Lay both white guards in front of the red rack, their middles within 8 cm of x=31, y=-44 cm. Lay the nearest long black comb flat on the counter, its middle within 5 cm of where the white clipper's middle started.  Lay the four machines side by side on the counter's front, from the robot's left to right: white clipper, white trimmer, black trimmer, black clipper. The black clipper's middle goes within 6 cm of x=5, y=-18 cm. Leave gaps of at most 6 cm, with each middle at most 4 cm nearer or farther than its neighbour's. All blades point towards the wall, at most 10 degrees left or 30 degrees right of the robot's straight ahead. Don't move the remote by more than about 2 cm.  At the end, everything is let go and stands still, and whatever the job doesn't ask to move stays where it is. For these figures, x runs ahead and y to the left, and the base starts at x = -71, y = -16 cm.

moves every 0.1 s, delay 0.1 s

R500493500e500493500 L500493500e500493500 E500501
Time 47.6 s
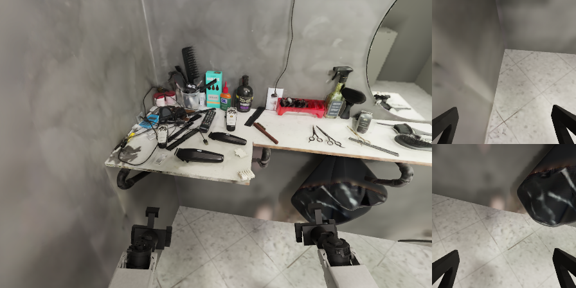C537 R586683366507559580599487501089e578656214 L442688364493562578599512500089e452656213 E500538

R499485500e500486500 L498486500e499486500
R499479500e500480500 L497480500e499480500
R499478500e500478500 L498478500e499478500
R499478501e500478500 L499477500e499478500
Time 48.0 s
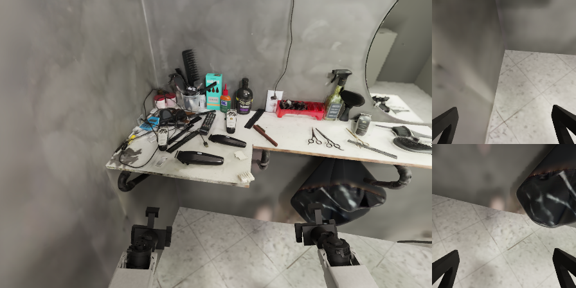C537 R584681366508559580599487499089e573654214 L440685366494562578599512498089e446654215 E500538

R500477500e500478501 L499478500e499478500
R500477500e500478500 L498478499e499478500
R499477501e500477500 L498478499e499477499
R500477500e500477500 L499477500e500477500
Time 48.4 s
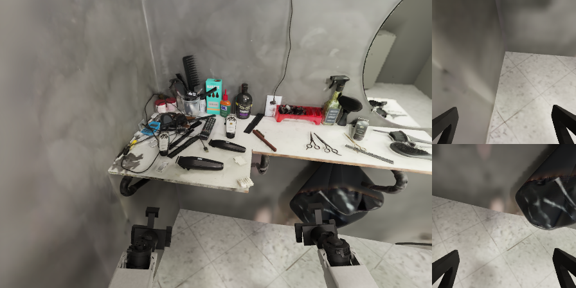C538 R587682365507559580599487501089e578655213 L442687363493562578599512500089e452655211 E500538

R500476501e500477500 L499477500e500477500
R500477501e500478500 L499477500e500478500
R500477501e500478500 L499478500e499478500
R500477500e500478500 L499478500e499478500
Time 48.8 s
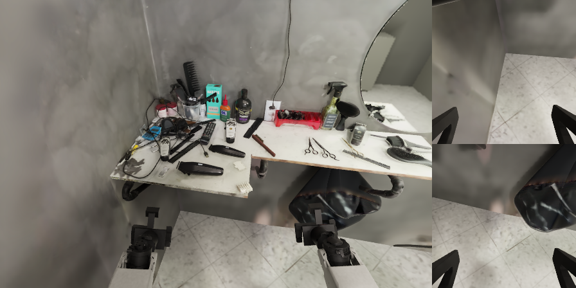C537 R586681366508559580599487500089e576655214 L442686365493562578599512499089e450655214 E500538

R499476500e500478500 L498477500e499477500
R499476501e500477501 L498477500e499477500
R499477501e500477500 L499477500e499477500
R500477500e500478500 L499477500e500478500
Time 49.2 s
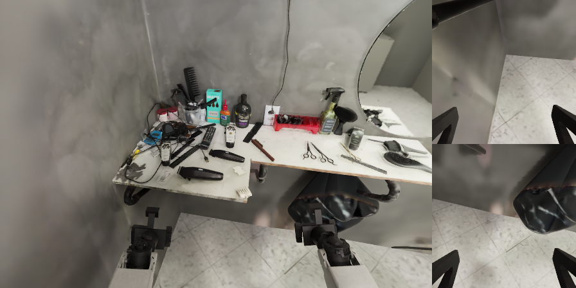C538 R587683364507559580599487500089e578656212 L442687363493562578599512499089e451656212 E500538

R500476501e500478500 L499478500e500478500
R500477501e500478501 L499478500e499478500
R500477501e500478500 L498478500e499477500
R500476500e500477500 L498477500e499477500
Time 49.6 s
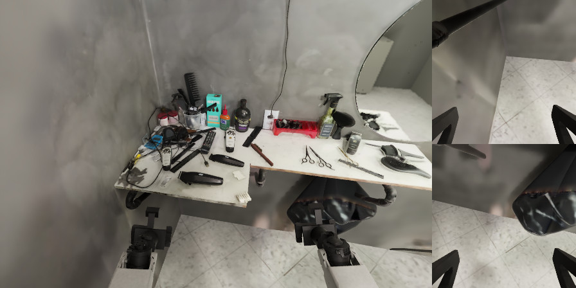C537 R586682366507559580599487501089e577655214 L442686365493562578599512499089e450655213 E500538

R499476500e500477500 L499477499e500477499
R500477501e500478501 L499478499e500478499
R500478500e500478500 L499478500e499478500
R500477500e500478500 L499478500e499478500
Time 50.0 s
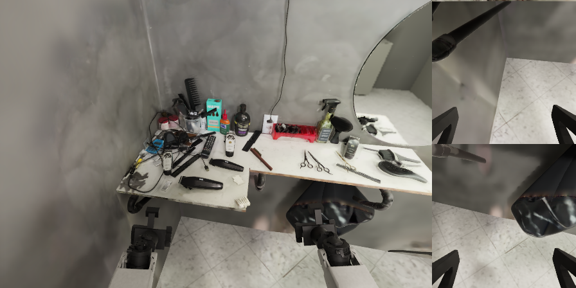C537 R579680367508559580599487500089e569653215 L435684368494562578599512498089e442653216 E500538

R500476501e500478501 L498477500e499477500
R500477500e500477500 L499477500e499477500
R500477501e500477500 L499477500e500477500
R500477501e500478501 L499478500e500478500
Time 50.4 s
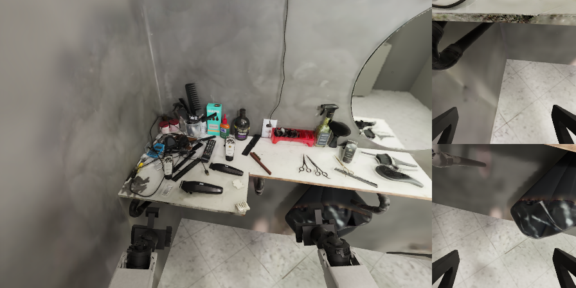C537 R587680368506559580599487502089e579653216 L442684365492562578599512500089e453653214 E500538

R500484500e500485500 L499485500e499485500
R500491500e500492500 L499492500e499492500
R500496500e500497500 L498497500e499497500
R500497501e500498501 L499498500e500498500
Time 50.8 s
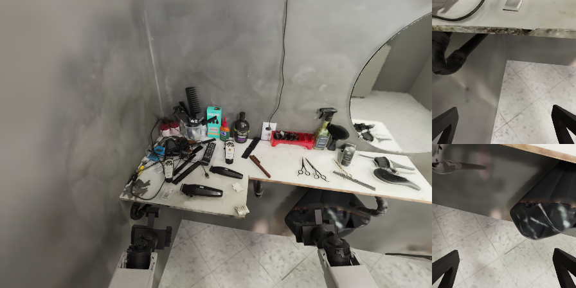C537 R587682370507559580599487501089e579655218 L443686368493562578599512500089e453655216 E500538

R499498500e500498500 L499498500e500498500
R500498500
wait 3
R494497498498495496471 L498496487501501500476
R489495495496490492471 L496493475501502499476
R485491491494484487485 L492491456502503499488
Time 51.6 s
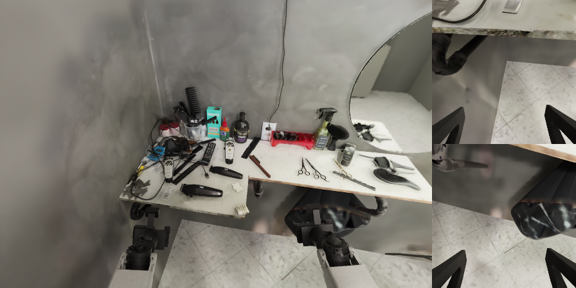C537 R585682369505561579599485506067e583654218 L444685366494561579599512499070e452655213 E500538

R486489489493481484500 L487489444502503499500
R487487489493479481500 L488487436503503499500
R486486490492478480500 L490485432503504499500e485481428
R483484490492476479500e565474524 L491484428504505498500e485475424
